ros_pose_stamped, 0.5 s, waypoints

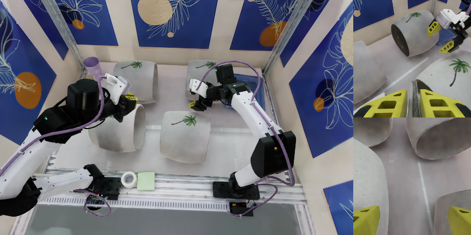R 343 -102 236, 31 70 -64, 95 -16 28, 64. L 215 114 388, 68 -58 -44, -65 -76 0, 10. Camera -180 -42 930, 51 1 -86, 3 -100 1
right_pose: {position: {x: 0.3428, y: -0.1018, z: 0.2364}, orientation: {x: -0.654, y: -0.628, z: -0.390, w: 0.159}}
right_gripper: {position: 0.0640}
left_pose: {position: {x: 0.2148, y: 0.1144, z: 0.3882}, orientation: {x: 0.797, y: -0.295, z: 0.495, w: 0.182}}
left_gripper: {position: 0.0104}

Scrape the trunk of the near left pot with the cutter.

right_pose: {position: {x: 0.3604, y: -0.0311, z: 0.2464}, orientation: {x: -0.662, y: -0.616, z: -0.401, w: 0.146}}
right_gripper: {position: 0.0644}
left_pose: {position: {x: 0.2179, y: 0.1695, z: 0.3732}, orientation: {x: 0.830, y: -0.227, z: 0.492, w: 0.134}}
left_gripper: {position: 0.0000}
